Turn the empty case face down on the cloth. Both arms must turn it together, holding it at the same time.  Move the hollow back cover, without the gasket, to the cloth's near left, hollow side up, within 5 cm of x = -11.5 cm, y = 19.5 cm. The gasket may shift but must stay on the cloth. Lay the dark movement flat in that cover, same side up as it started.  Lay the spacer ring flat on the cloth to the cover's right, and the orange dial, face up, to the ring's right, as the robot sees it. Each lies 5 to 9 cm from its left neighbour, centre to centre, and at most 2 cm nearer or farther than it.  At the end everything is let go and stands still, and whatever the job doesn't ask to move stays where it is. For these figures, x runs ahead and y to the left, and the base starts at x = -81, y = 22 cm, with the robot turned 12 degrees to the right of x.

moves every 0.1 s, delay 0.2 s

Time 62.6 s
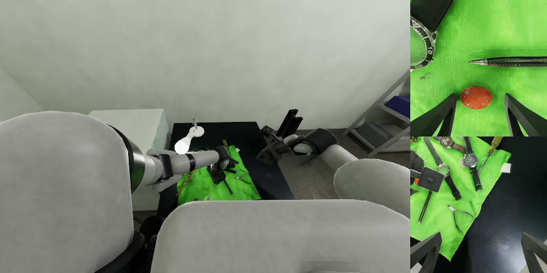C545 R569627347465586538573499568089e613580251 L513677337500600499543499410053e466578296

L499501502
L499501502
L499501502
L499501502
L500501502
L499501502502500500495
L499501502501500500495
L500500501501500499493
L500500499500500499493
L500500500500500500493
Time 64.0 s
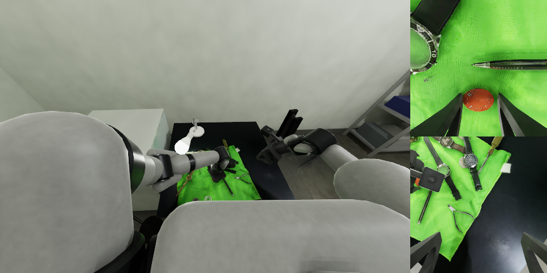C545 R569627347465586538573499568089e613580251 L514677338500600500542500409037e466578296

L499500499500500500493
L500500499500500500493
L499500499500500500495
L500482496500500500507
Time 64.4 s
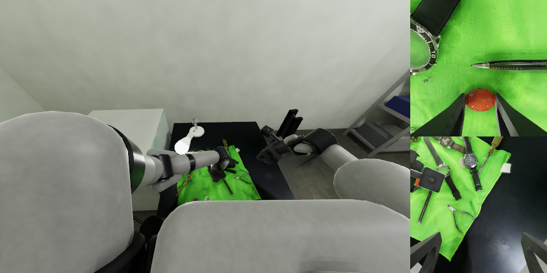C545 R569627347465586538573499568089e613580251 L514677338500600500542500409033e466578295

L501464494
L502471483
L502486477
L503499465
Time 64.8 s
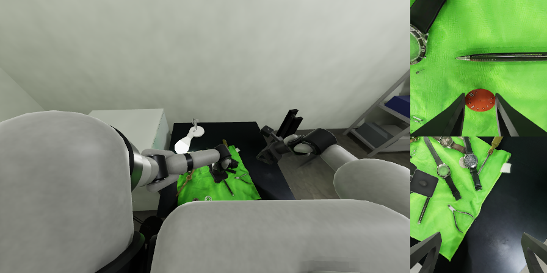C545 R569627347465586538573499568089e613580251 L516668334502600500541500409033e462579294

L505502461
L505500466
L505499472
L503500479
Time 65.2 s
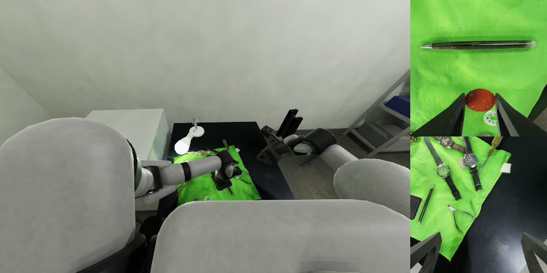C545 R569627347465586538573499568089e613580251 L519668321501600500541500409033e459584289

L500506489
L499510496
L498511499
L500509499
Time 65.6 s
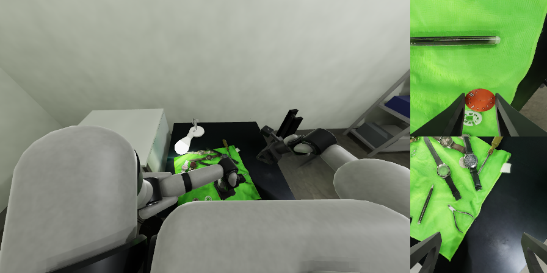C545 R569627347465586538573499568089e613580251 L521670313501600499542499409033e458589283

L501506499
L502505500
L501504501
L501505501
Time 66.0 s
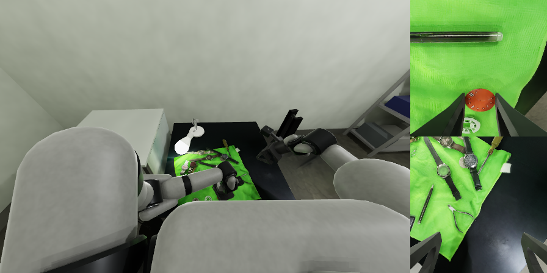C545 R569627347465586538573499568089e613580251 L520674312500600499542499409033e459590282

L501505502
L501503502
L502499502
L502498502
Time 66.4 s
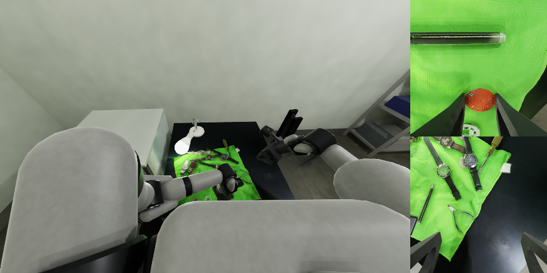C545 R569627347465586538573499568089e613580251 L520677312500600500542500409033e459591282

L501498502
L501498502
L501498502
L501499502
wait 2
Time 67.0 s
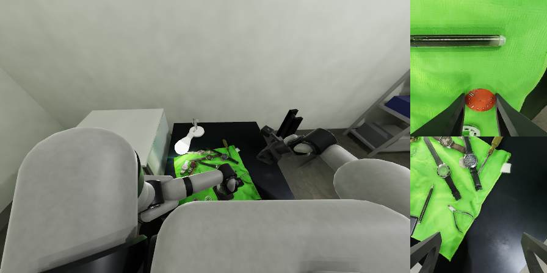C545 R569627347465586538573499568089e613580251 L520677312500600500542500409033e460591282

hold
hold
L500499500500500500514
L500499500500500500511
L500499500500500500507
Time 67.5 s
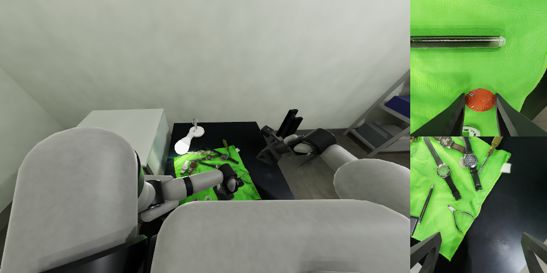C545 R569627347465586538573499568089e613580251 L520677312500600500542500409036e460591282

hold
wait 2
L498484501
L496469501500500498500
L496469501
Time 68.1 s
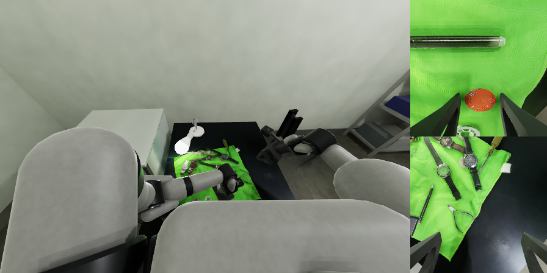C545 R569627347465586538573499568089e613580252 L521675311501600500542499409043e458590282

R488507503498497497495 L484478508503501495500
R475515505496493494495 L480482508503503490500
R475511509497492493500e498485534 L479484507503503489500
R481503517499493491494e495484538 L477484508503502489500
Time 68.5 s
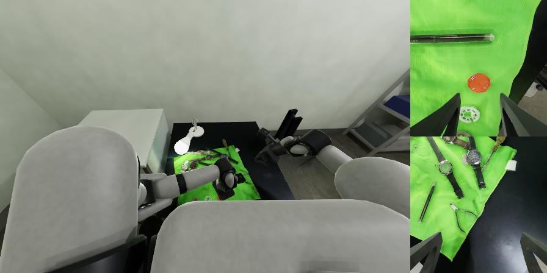C545 R564632345465588533571501571086e613579254 L520666312509600501540497408043e452587282

R479507517498492491494 L479482506502503487500
R476507513498492493500 L479484506502503490500
R474507513498492493495 L477484509503503490500
R473511511496492492495 L480482507503504487500
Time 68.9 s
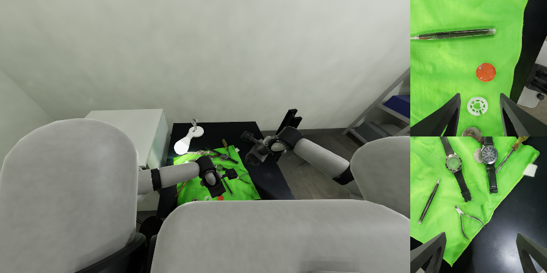C545 R553638349473593525561497579078e608575270 L513659315529596504535494406043e435575280

R472509510496493494500 L479483506503503489500
R473507514497492494494 L476484507503502490500
R471511512496491493494 L480481507503503488500
R472510509496492494500 L480483508503503490500
